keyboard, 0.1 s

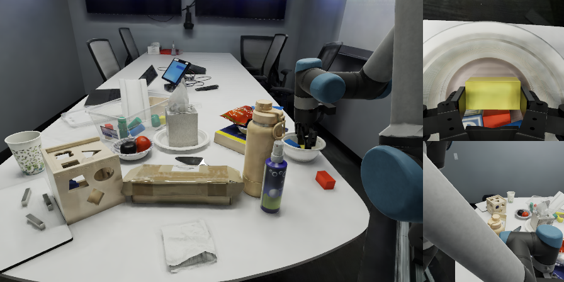R 340 401 808, 14 99 1, 8 0 -100, 52. Camera 437, 1 43 90, 100 -2 0

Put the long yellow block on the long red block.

> r15 x40
